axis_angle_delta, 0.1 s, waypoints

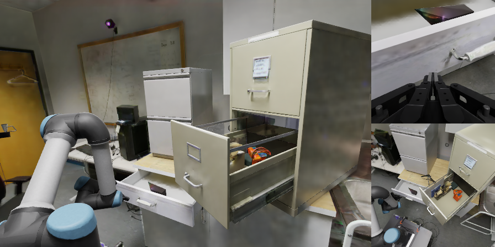R 415 309 -84, 69 -29 -67, -39 -92 0, 1. Camera -202 -540 591, 82 52 -22, 52 -85 -5

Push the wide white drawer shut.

position: -0.1 -0.2 -1.0; rotation: -0.19 0.46 0.86 0.8; gripper: 0.0
